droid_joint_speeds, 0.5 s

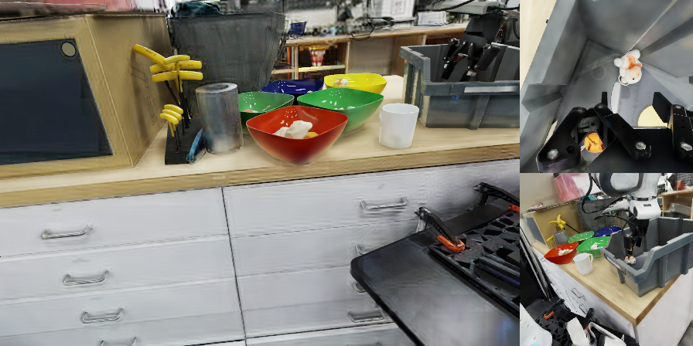R joints -9 0 -28 -133 21 129 52, 431 -246 106, 14 27 -95, 97 -25 7, 62. Camera -103 572 305, 81 -33 -48, -42 -91 -7

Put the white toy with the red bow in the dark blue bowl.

[0.00, 0.02, 0.01, 0.02, 0.05, -0.02, -0.02, 0.29]
